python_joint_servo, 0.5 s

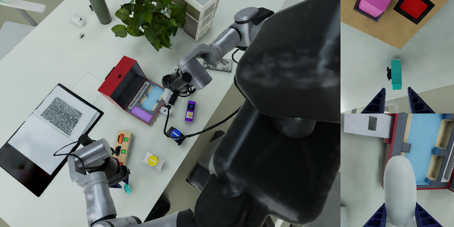R joints -50 -43 61 -118 -35 87 -116, 362 -99 99, 32 9 -94, 91 25 34, 35. L joints -48 57 -54 -78 70 98 90, 280 377 65, -36 20 -91, -49 -87 1, 30. Camera 154 190 918, 15 -22 -96, -83 -56 0
right.servo_j([-0.878, -0.748, 1.063, -2.060, -0.606, 1.511, -2.019])
right.gripper.move(0.035)
left.servo_j([-0.842, 1.003, -0.944, -1.353, 1.214, 1.707, 1.577])
left.gripper.move(0.030)

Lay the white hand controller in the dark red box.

right.servo_j([-1.021, -0.447, 1.105, -1.575, -0.589, 1.375, -2.132])
right.gripper.move(0.000)
